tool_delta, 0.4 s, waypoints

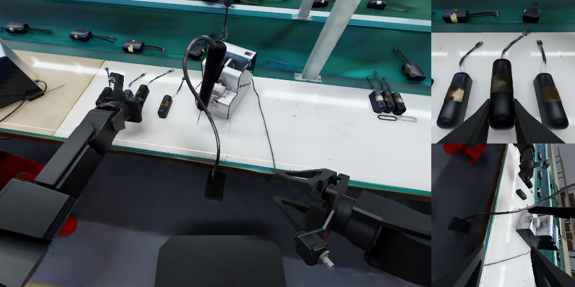R 122 343 104, -68 47 56, -2 -78 63, 53. L -255 480 436, 15 50 85, 99 -1 -17, 27. Base. Camera 533, 0 87 50, 100 0 0

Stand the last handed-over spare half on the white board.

R500500500500500500501 L488497508500501501487 B500500500
